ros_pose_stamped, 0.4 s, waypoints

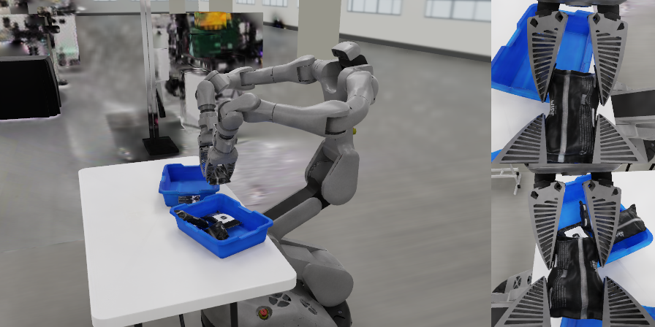R 283 55 152, 3 56 -82, 100 -4 1, 79. L 286 99 148, 0 -51 -86, -100 0 0, 72. Base. Camera 692 1706 808, -29 -89 -34, -95 31 0
right_pose: {position: {x: 0.2827, y: 0.0552, z: 0.1515}, orientation: {x: -0.689, y: -0.661, z: -0.216, w: 0.203}}
right_gripper: {position: 0.0788}
left_pose: {position: {x: 0.2858, y: 0.0988, z: 0.1482}, orientation: {x: 0.683, y: -0.680, z: 0.189, w: 0.186}}
left_gripper: {position: 0.0716}
base: {forward: 0.0000, left: 0.0000, turn_left: 0.000}

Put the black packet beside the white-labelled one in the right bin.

right_pose: {position: {x: 0.2828, y: 0.0551, z: 0.1514}, orientation: {x: -0.691, y: -0.660, z: -0.217, w: 0.202}}
right_gripper: {position: 0.0730}
left_pose: {position: {x: 0.2855, y: 0.0982, z: 0.1490}, orientation: {x: 0.682, y: -0.681, z: 0.189, w: 0.188}}
left_gripper: {position: 0.0930}
base: {forward: -0.0007, left: 0.0003, turn_left: 0.000}
